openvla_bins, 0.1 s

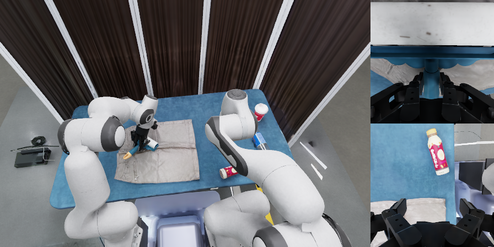R 182 94 1013, 0 60 80, 4 80 -60, 85. L -284 139 1263, -33 85 42, 82 47 -31, 26. Camera 1181, 0 -56 -83

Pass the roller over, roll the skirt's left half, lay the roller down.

128 128 128 128 128 128 255 123 133 124 128 128 128 1
